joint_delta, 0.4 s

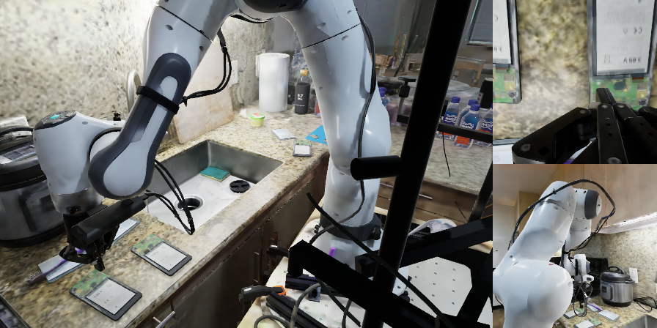R joints 9 24 27 -125 -21 145 55, 449 331 44, 1 0 -100, 6 100 0, 0. Camera -89 639 577, 42 -78 -47, -88 -48 0

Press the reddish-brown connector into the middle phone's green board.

R423396522383575527413499
